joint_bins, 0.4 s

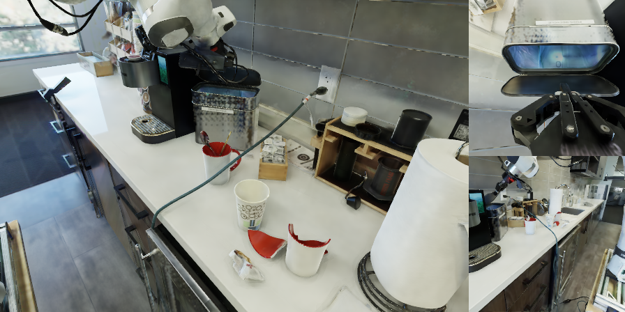R joints 15 20 -5 -96 39 154 -53, 787 175 295, 58 37 -73, -55 84 0, 0. Camera 233 -585 548, 53 65 -54, 78 -62 2

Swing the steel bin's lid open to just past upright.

134 156 123 174 114 118 153 0
